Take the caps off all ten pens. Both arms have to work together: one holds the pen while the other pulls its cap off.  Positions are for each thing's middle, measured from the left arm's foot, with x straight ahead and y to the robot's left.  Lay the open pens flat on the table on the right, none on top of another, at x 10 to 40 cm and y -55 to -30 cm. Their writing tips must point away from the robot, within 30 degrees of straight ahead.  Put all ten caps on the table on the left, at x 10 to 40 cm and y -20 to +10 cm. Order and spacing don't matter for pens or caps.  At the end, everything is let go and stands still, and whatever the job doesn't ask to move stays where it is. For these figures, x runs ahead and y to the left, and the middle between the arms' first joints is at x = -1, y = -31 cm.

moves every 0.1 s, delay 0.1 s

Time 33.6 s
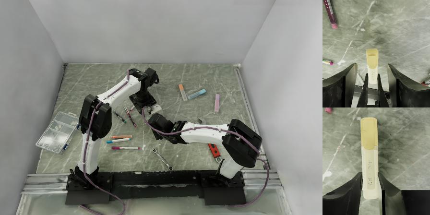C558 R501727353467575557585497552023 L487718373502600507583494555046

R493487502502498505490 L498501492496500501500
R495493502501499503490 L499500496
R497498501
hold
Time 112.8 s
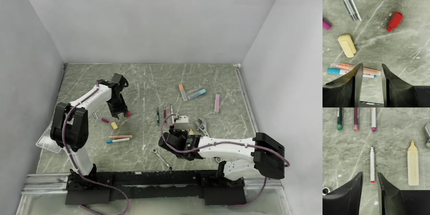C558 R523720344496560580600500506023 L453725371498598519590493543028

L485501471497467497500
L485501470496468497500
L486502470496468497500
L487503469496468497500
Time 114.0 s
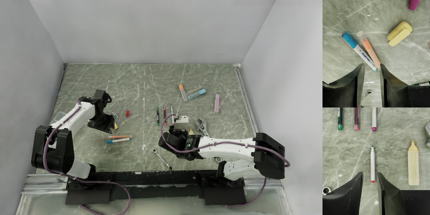C558 R523720344495561579600500506023 L441727351495600509525493596024

L493516472493470495500
L495518477494473496500
L497517483495476496500
L499513487496483497500
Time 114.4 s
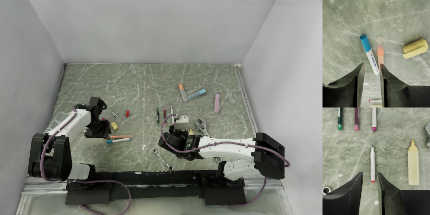C558 R523720344495561579600500506023 L439731345497600503499497600024

L500510491498488498500
L501510493499492498500
L500512491498493499500
L500513489498494499500
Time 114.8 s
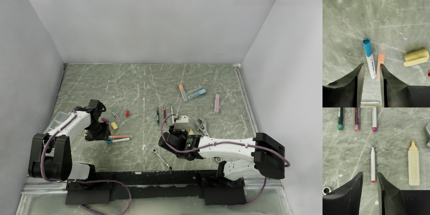C558 R523720344495561579600500506023 L438733344498600502489498599024

L499514489498494499500
L499512489498495499500
L499509490497496499500
L500506491497497499500
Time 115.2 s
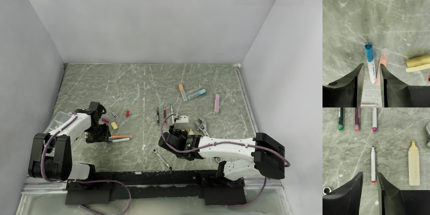C558 R523720344495561579600500506023 L438736344498600502485498599024

L500505491497497499500
L500506491497497499500
L500506490497498499500
L500505491497498499500
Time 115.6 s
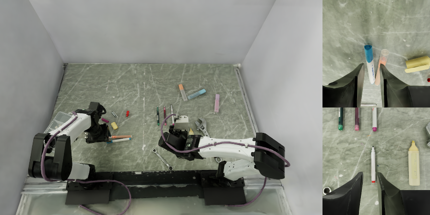C558 R523720344495561579600500506023 L438736344499600502484498599024

L500503493
L501501497
hold
hold
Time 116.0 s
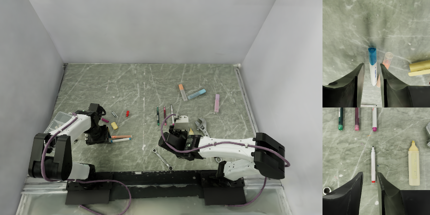C558 R523720344495561579600500506023 L438737342499600500482499598024

hold
hold
L499508498
L499516497500499500500
L499518498
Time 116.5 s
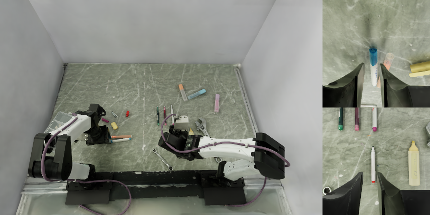C558 R523720344495561579600500506023 L438738341499600500482500598024

L499516501
L500509506
L500505506
L500502505
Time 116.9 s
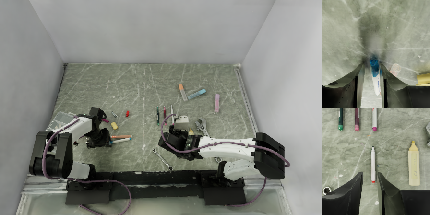C558 R523720344495561579600500506023 L438742340499600499482501598024

L499502504
L499502504
L500502504
L500502503
L499502503
R492498498500497499500 L499502503500500500476
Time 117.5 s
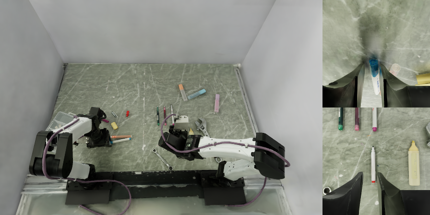C558 R523720344495561579600500506023 L438742340500600499481501598023

R483496496500494499500 L500502503500500500476
R475494495499492499500 L500487501500500500485
R468491495499490499500 L500470497499501501489
R464488494499489500500 L500456498499501501489
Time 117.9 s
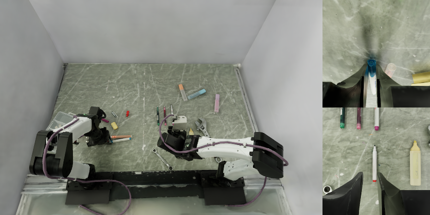C558 R521720343494561579600499509023 L438742341500600500480500598011

R473490495500491500500 L500458500500501500489
R471490494500490500506 L500455497
R468490494500489499506 L499457490497501501490
R467490494499489500505 L499459489496501501490
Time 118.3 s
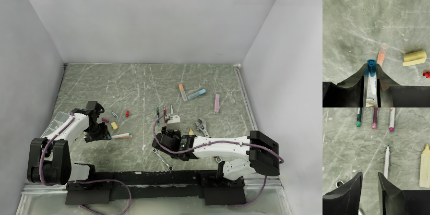C558 R514718342488562578599498517026 L438731343500600502480498598011

R461488493499488500500 L507468495498506501490
R459487491499486500500 L514481495498511501490
R453486490499484499505 L520491496498518501490
R451486489499483499505 L523495500498524501490
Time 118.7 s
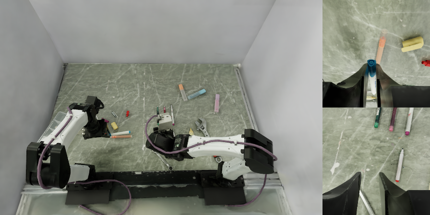C558 R505716340481563576596497527029 L440724343500600501484499599011

R450486489499483499505 L523495504500527500490
R451487489499483499500 L523494506501530500490
R452493490499482499500 L524493507502531500490
R453499491499482499500 L525493509503532499490
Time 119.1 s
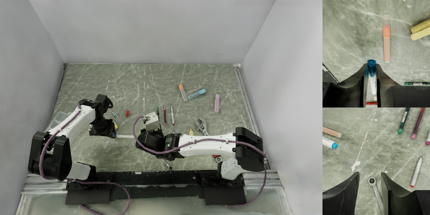C558 R492713338472564571591496540034 L447725344500600498507502600011

R463510495500485499500 L525493510503532499490
R472517497500488500500 L525493510503532499490
R480511498500491502500 L525493509503533499490
R486505498500494502500 L526493509503533499490
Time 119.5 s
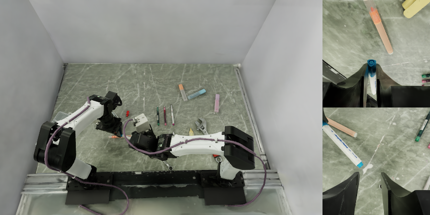C558 R484716337465565567586494551034 L454725346500600498534502594011

R492503498500496501500 L525493509503533499490
R495504498 L525494509503533499490
R496504499 L517493507503525499490
R496504499 L516493506502523499490
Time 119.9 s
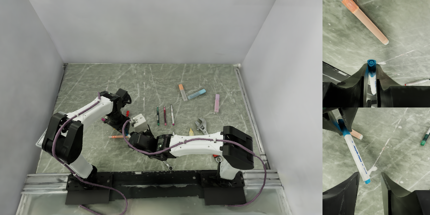C558 R482716337462565566585495553034 L461726348500600498559502581011

R497504499 L514492506502521499490
R498504499 L516492506502521499490
R499502499 L512493503502517500490
L510493501502514500490
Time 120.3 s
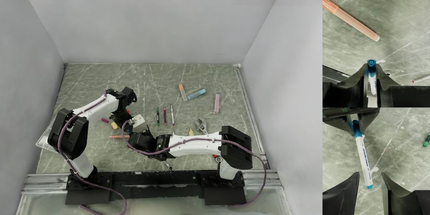C558 R481717337461565566584495554034 L465726350500600499572500569011

L509492502502512500490
L511492504502511499490
L512492504502511500490
L512492504501511500490
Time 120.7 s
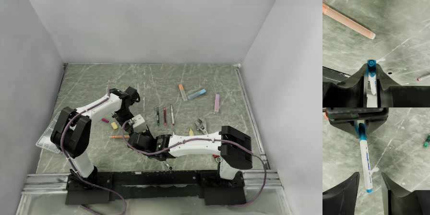C558 R481717337461565565584495555034 L468726350500600499577500563011

L509492503501509500490
L506492501501507500490
L502492499501505500490
L502492499501505500490
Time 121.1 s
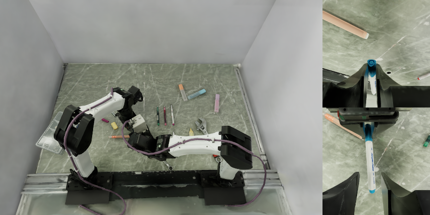C558 R481717337461565565584495555034 L470726352501600500580500559011

L502492499501505500490
L502492499501504500490
L501492499501504500490
L501493499
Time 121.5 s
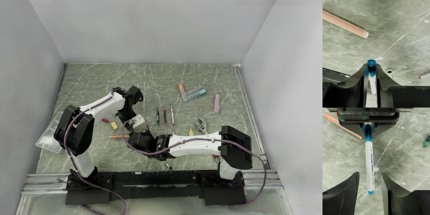C558 R481717337461565565584495555034 L470726351501600500582500557011

L500495500
L499496500
L499497501
L499498501
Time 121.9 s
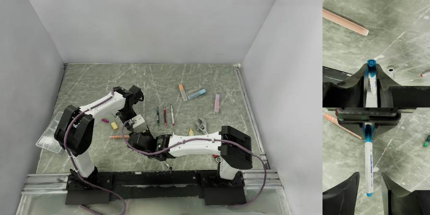C558 R481717337461565565584495555034 L470725351500600499583500556011

L500498501
L500498501
L500498501
hold
hold
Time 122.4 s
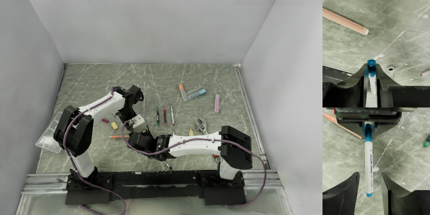C558 R481717337461565565584495555034 L470724351501600500583499555011

hold
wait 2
R499512501501500506500
R498523502502500511500
R497523502502500510500
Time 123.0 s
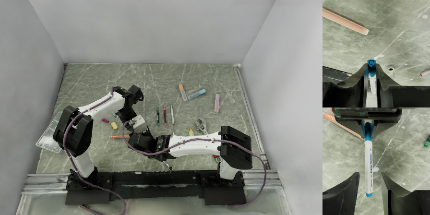C558 R482720336461565565584495555034 L470724351501600500583499555011

R490508504502500511500
R482492505502500511500
R485490504502500509500
R491493503501500505500
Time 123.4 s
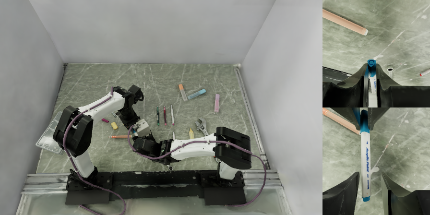C558 R482725336457562566584499555034 L471724351501600501583499556011

R494495503501500503500
R496496502
R496496502
R496497502500500502490
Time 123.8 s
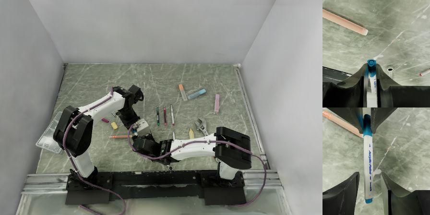C558 R481725337456561566584501555034 L471724351501600501583499556011

R497497502500500502490
R497498502500500501468
R498499502500500501475
R499500502500500500485
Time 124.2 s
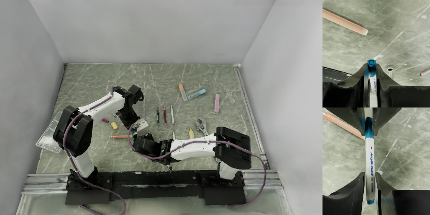C558 R481724337455560567584502555014 L470724351501600501583499556011

R499499501500500500490
R501499497499498498490 L498498505502499501490
R504499493498497497490 L497494510504499502490
R509498488496496493490 L494488519508499503490
R514497484494495490490 L491482529512498504490
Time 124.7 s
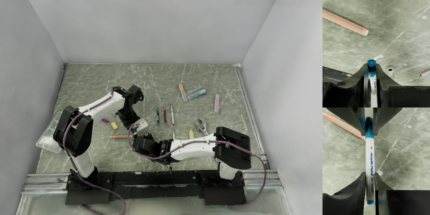C558 R480724337455560566583502555012 L470724351500600501583499556011

R519493479494495489490 L487479538515497505490
R524493474493494487490 L484477545516497505490
R528493470493495488490 L480482551516497505490
R527492467494495489490 L476486553514497504490
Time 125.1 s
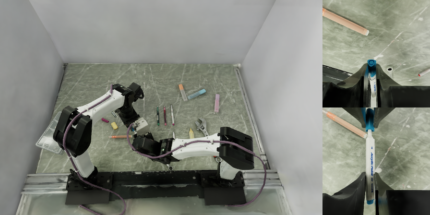C558 R482722334456563564582499557012 L469720355497600505582499557011

R529491485497501495490 L478504536506500502490
R532491502499507500490 L480521523500503500490
R538495515500514502490 L483535515493504498490
R545502521502520502490 L486543510489505496490
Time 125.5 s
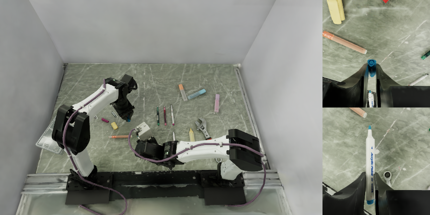C558 R488721329458568561580496560012 L462720365495599512581497559011

R547504527503525502490 L493547506489505495490
R548503529505527503490 L498548503490505495490
R548501529505528504490 L502544502495504495490
R549500529506529504490 L503539504498503496490
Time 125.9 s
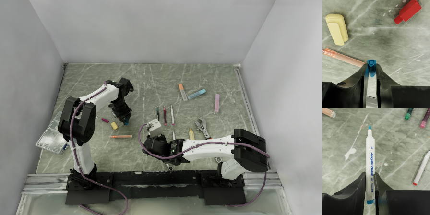C558 R499724335469567568590496544012 L458733366496600501582502558011

R546506527506529504490 L502527506500502496490
R542512524507528504490 L501516507501501497490
R533510517506521502490 L501509507501501497490
R522515511505517502490 L500507504
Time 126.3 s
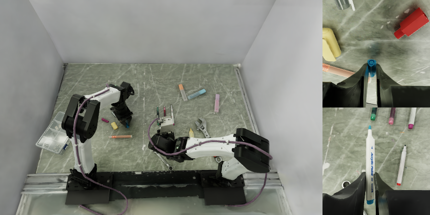C558 R509727342484564575598499522012 L459739366498600501583501556011

R513517508505513502490 L499507502
R511521506504512501490 L499506501
R511519505504510500490 L499506500
R509513504504508501490 L499505499
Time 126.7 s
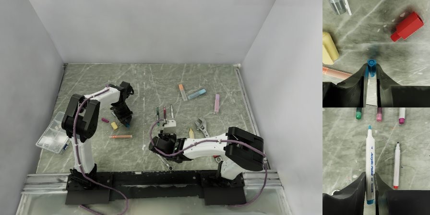C558 R512733343491563577599499512012 L459740367499600501583500556011

R508509505504506501490 L500503499
R508508504504505501490
R509509504503504500490
R509509503503504499490
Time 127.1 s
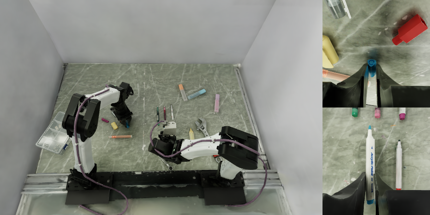C558 R512736344492562578600501509012 L459741367500600500583500556011

R509509503503504499490
R508507503503504499490
R509504503503504499490
R510501503503504499490
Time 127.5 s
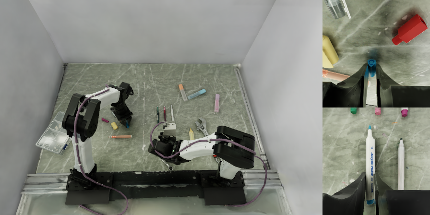C558 R512739344492562578600501509012 L459741367500600500583500556011

R510499503503504498490
R511500503503504498490
R511500503503503498490
R510500502503503498490
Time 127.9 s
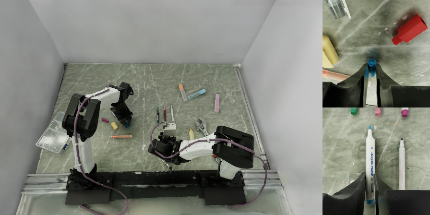C558 R512739344492561579600502508012 L459741367500600500583500556011

R507500501502502498490
R503498501
R502498501
hold
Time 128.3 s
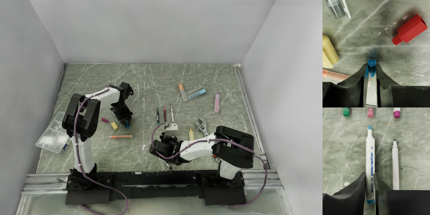C558 R514739345495559580600501506012 L459741367500600500583500556011

hold
hold
hold
hold
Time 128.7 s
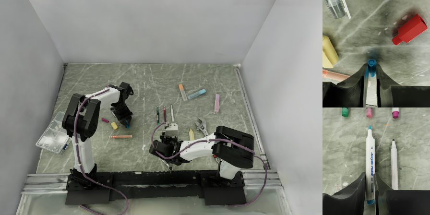C558 R514739345496559580600500505012 L459741367500600500583500556011

hold
R498499500
R498499500
R498499500500500501516 L500499501500500500520
R498499500500500501516 L500499501500500500520
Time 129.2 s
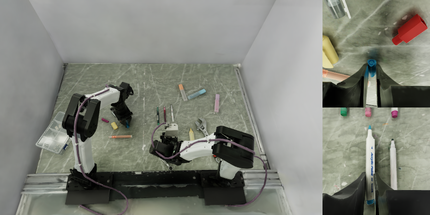C558 R515739345496560580600499505012 L459741367500600500583500556011

R498477500500500501515 L500480501500500500518
R498455500 L501461501
R497439500 L501448501
R496432501 L500440499
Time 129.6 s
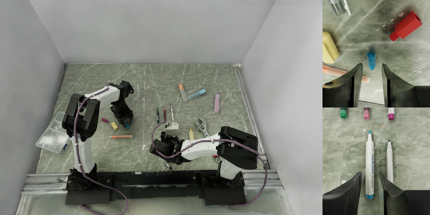C558 R515733345496560580600499505026 L459737368500600500583500556030

R491459500499495498500 L490453499
R487486499497490493500 L480469501
R479504500497482492500 L469484505
R469509500496475492500 L462492509
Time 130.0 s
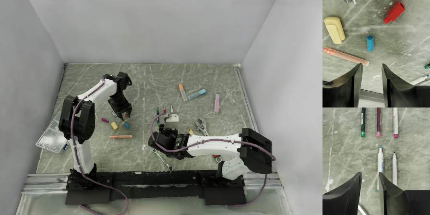C558 R511719346491558581600503509026 L457726371500600501582499557030

R459507502496470496500 L462492515
R455507503497469497500 L463494517501504500500
R453507503497467498500 L468498515500505500500
R452507502497466499500 L471500511499505500500
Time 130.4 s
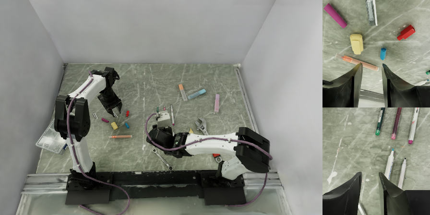C558 R505720346480561577596497527026 L446724375501600502581498559030

R450505502497465500500 L482500506499504500500
R448501503498465501500 L491499502499504500500
R445498503498465502500 L498499499499504500500
R443495503499464503500 L501499499499503500500
